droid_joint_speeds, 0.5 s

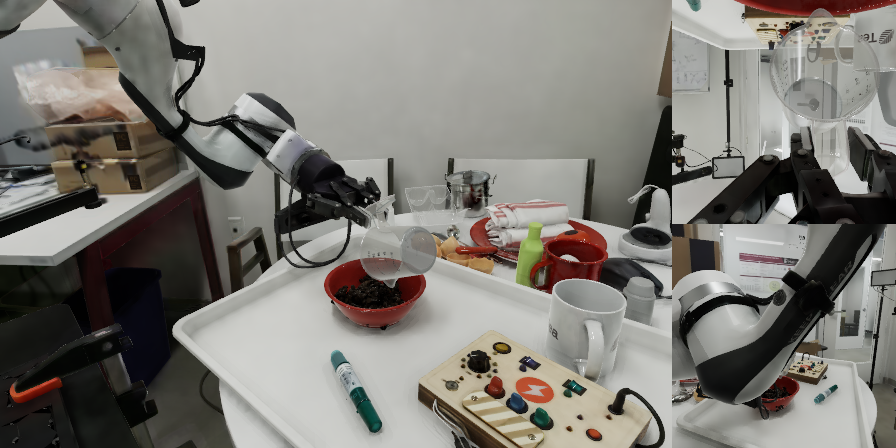R joints 51 71 -32 -76 -30 92 137, 581 65 173, -7 -97 -24, 100 -8 0, 26. Camera 167 -362 412, 58 72 -38, 76 -65 -7

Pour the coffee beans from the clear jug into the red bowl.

[-0.18, -0.56, 0.01, -0.52, 0.11, 0.63, -0.13, 1.00]
